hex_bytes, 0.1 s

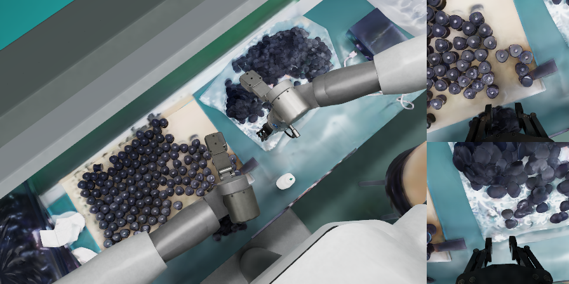R 151 1010 253, 0 100 0, 81 0 58, 26. L 27 978 108, -7 97 21, 95 0 31, 35. Camera 1054, 0 98 22, 100 0 0

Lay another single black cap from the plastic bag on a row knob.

80280A80F807803816A457FF8348047EE8057F18AC
